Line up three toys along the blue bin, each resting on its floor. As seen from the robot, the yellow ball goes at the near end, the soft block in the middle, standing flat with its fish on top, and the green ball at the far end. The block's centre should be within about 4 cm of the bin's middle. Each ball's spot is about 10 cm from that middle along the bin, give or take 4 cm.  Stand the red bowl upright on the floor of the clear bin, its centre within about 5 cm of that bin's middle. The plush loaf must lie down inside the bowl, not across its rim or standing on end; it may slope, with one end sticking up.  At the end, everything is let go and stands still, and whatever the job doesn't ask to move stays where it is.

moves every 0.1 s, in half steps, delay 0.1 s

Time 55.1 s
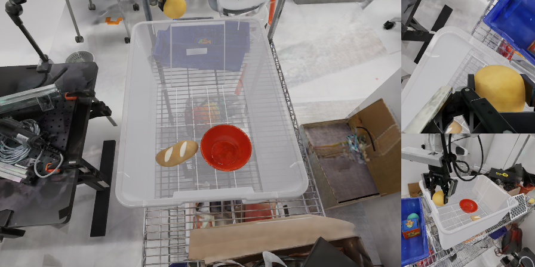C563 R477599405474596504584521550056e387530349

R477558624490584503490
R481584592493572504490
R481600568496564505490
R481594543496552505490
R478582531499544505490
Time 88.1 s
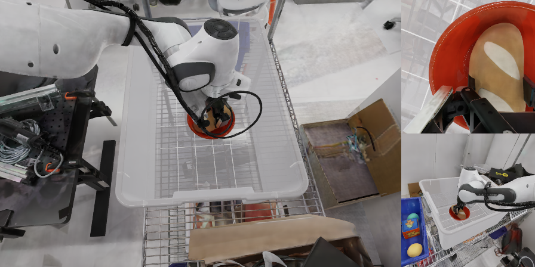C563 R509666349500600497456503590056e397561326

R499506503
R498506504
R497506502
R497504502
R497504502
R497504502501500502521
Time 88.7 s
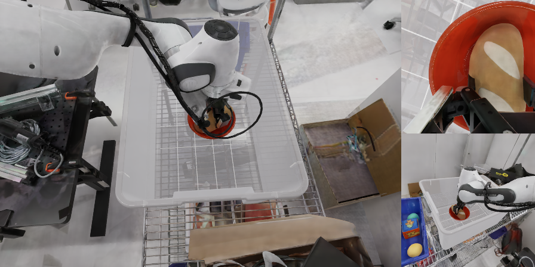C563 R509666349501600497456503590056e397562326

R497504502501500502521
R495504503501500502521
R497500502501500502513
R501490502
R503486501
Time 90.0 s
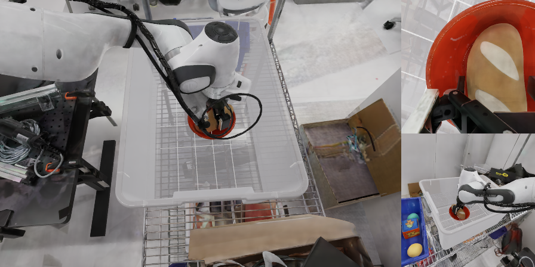C563 R510667350501600498457502590076e397562326

R493438500
R491420501
R488400502
R482388501
R479388500
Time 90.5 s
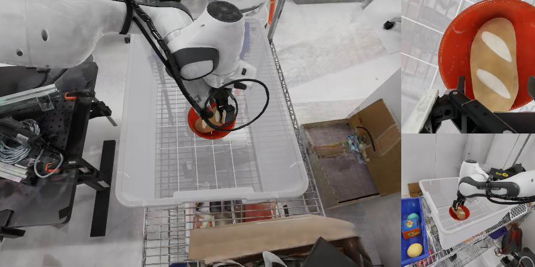C563 R512652350502600496456504590076e396555326

R476392502
R474406503
R475420505
R477436504
R479446503
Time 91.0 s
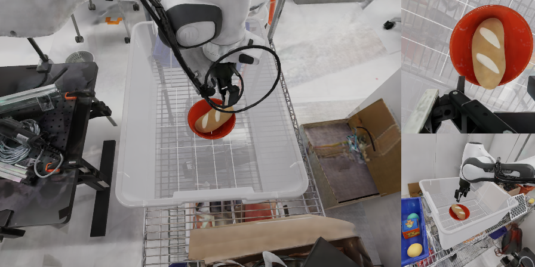C563 R511635350502600496456505590076e394546326

R480468505
R481486504
R481498504
R483504503505500504500
R484504504505500504500
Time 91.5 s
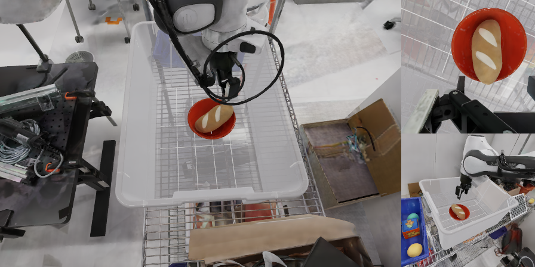C563 R511629350501600495456505590076e393543326

R484502504
R488500502
R491498501
R496496500
hold
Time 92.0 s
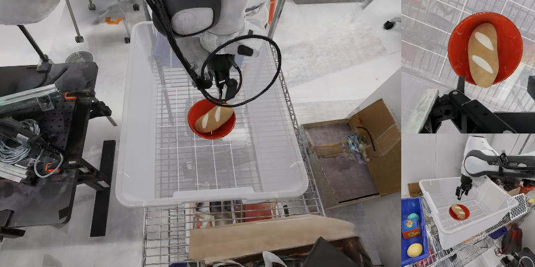C563 R509629350499600497457502590076e393542325

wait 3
R504502500
R504502500
R504502500
R504502500
R504502500
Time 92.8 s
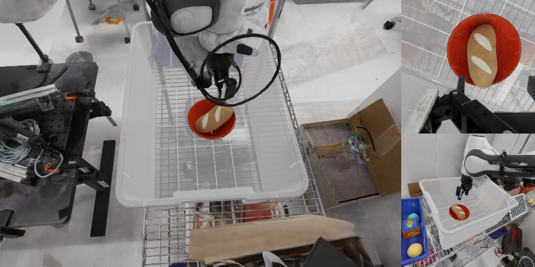C563 R508629350499600497456502590076e393541324

R504502500
R504502500
R504502500
R504502500
R504502500
R504502500
R504502500
R506512483508508498460
R507522464514514497460
R506540439524524498460
R505556424532530500470
R503576417538536501480
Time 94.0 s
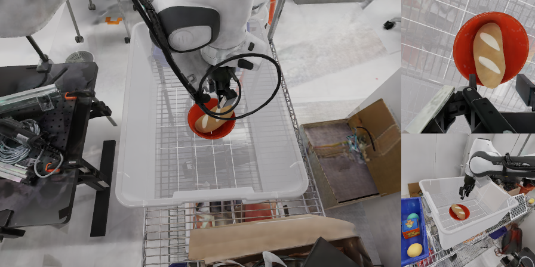C563 R510633342501600506465495593043e392544318

R503588420543538503490
R503600441539534503500
R503604461534528503500
R508598493526520501500
R510590517519514501500
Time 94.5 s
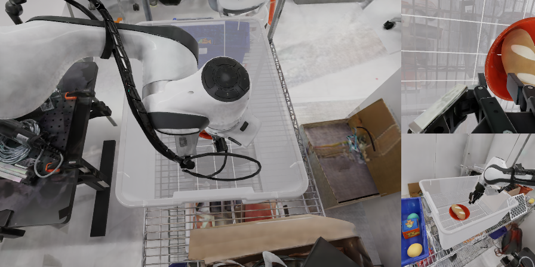C563 R509649327501597525484476596032e391553307

R512576532512508500500
R510564538506504499500
R513548534
R511538528
R511522519
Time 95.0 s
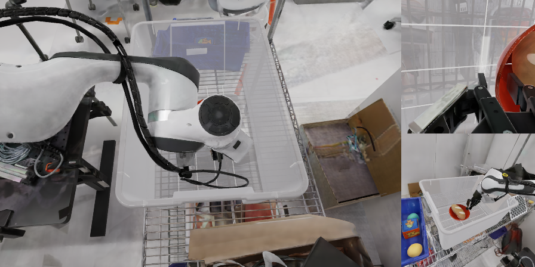C563 R509664330502595531488469594032e392562306

R510512510
R510506506499500498468
R509504504499500498468
R507504505500500500472
R506504506498500501482
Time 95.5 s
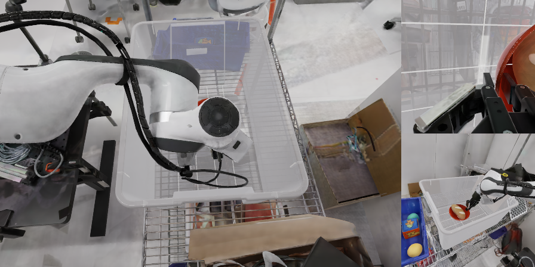C563 R509665331503595532488469594009e393564307

R506504506498500501492
R501504506
R498504501
R496504498
R494504497
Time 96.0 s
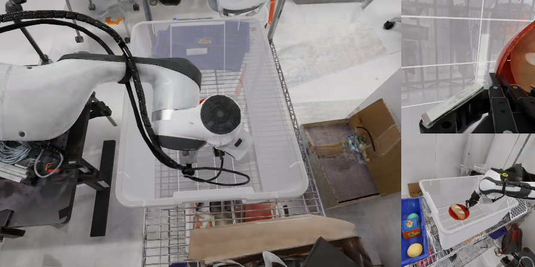C563 R511665332504595532488469594005e393565308

R494504497
R494504497
R494504497
R494504497
R494504497
R494504497
R495504496
R495504496
R496504498
R496504498
R496504498
R494490494
R492474491
R484462479
R475450468
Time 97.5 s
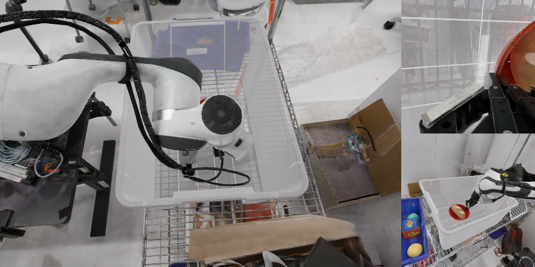C563 R510665331502595531488469594005e393564307

R466454457
R460458454
R464476465
R471492482
R486498499503498494496
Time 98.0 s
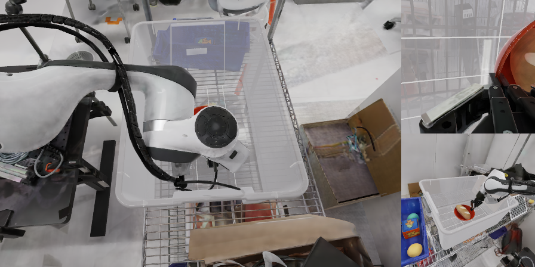C563 R505664323500595530490470595005e391561303

R496498509502498492496
R496498509503498494496
R499496510503498494496
R499496510503498494496
R499496510503498494496
R499496510503498494496
R499496510503498494496
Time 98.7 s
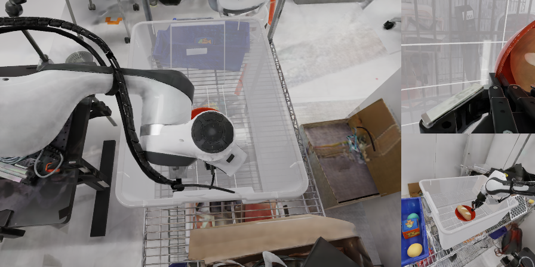C563 R504665322500595530490470595005e390560301

R499496510503498494496
R499496510501498495496
R499496510501498495496
R499496510
R499496510
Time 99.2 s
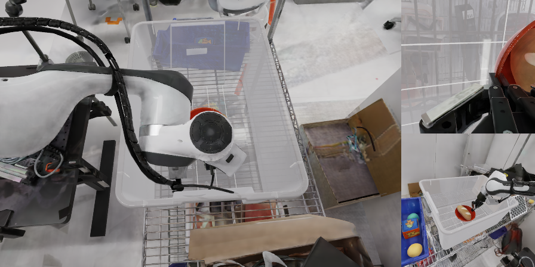C563 R504665322501595530490470595005e390560301

R499496510501498495526
R499496510501498495526
R499494510501498495523
R502488503502498496513
R502482499
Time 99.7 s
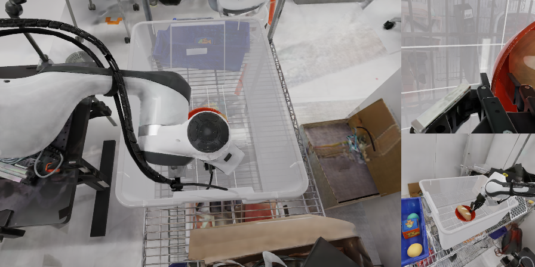C563 R503667323502595531489470595028e390560301

R502482496
R503484501
R500490504
R500496507
R500502507
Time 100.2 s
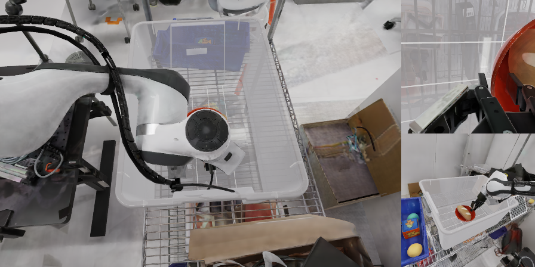C563 R504664323503595530488470595031e389558300

R500502504
hold
R501486497
R502470492
R503444482
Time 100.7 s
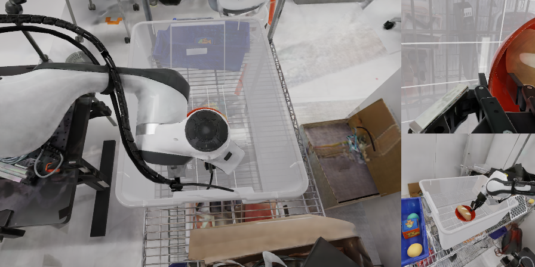C563 R504663323503595531488469594031e389557300

R501424474
R497402474498502504500
R494388478494504506500
R492388477494502506500
R490392474495502507500
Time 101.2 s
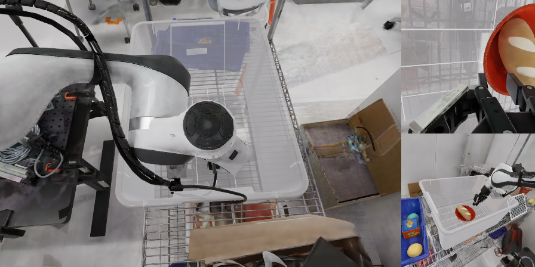C563 R506646318505595531488470594031e387551298

R489406469497502506500
R489420465500502504500
R494436465
R495446468502500503500
R497466479
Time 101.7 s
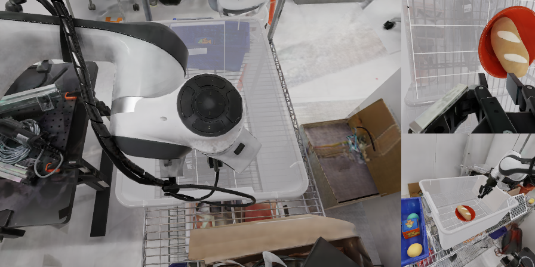C563 R506631313505595531488470595031e384543297

R498480489
R500490496
R499496498
R500496496
R500496496
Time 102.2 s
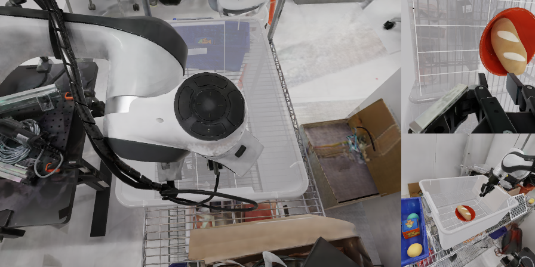C563 R505629312504595531488470595031e384542297

R502496496
R504498500
R505500501
R506504503
R505506501
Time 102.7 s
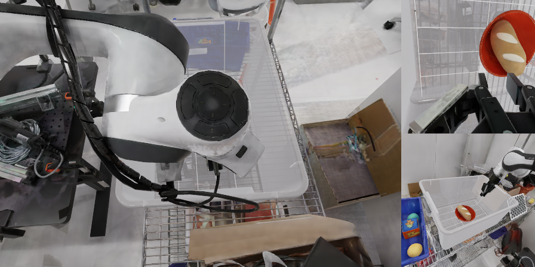C563 R505628311503595531488469594031e384543297

R504506500
R501506497
R501504497
hold
hold
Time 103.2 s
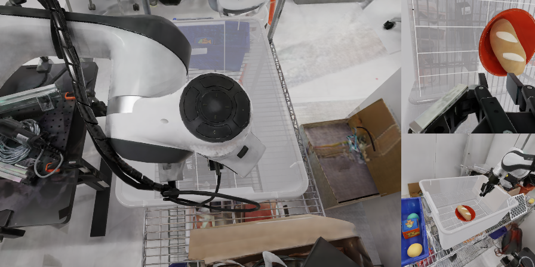C563 R505629312503595532488469594031e385544298

hold
hold
hold
hold
hold
